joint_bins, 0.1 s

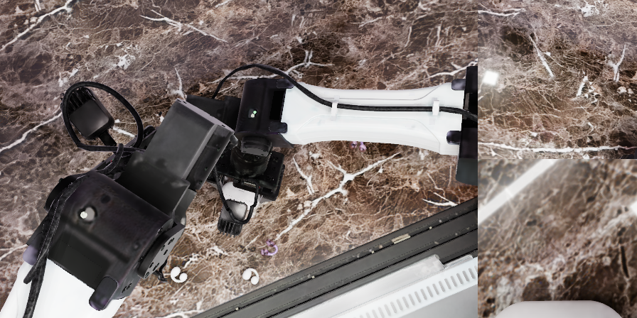R joints 62 143 120 -63 -24 -83, 203 55 16, -32 26 -91, 62 78 0, 68. L joints -54 94 90 -71 -30 -67, 270 169 224, 53 10 -84, 28 -96 6, 40. Camera 124 88 753, 17 -7 -98, -38 -93 0

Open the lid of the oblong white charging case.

128 128 129 126 129 128 172 128 128 128 128 128 128 109
